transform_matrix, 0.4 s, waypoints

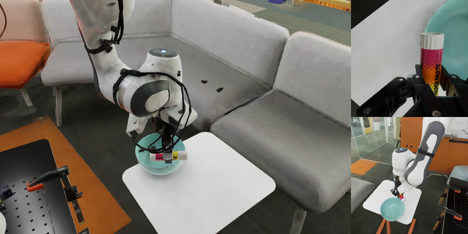R 506 68 113, 1 -2 -100, 50 86 -1, 29. Camera 210 -475 744, 40 68 -61, 86 -51 0
matrix: -0.864 0.503 0.006 0.506 0.503 0.864 -0.016 0.068 -0.013 -0.011 -1.000 0.113; gripper: 0.029

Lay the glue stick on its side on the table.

matrix: -0.798 0.603 0.003 0.462 0.603 0.798 0.002 -0.078 -0.001 0.003 -1.000 0.109; gripper: 0.000
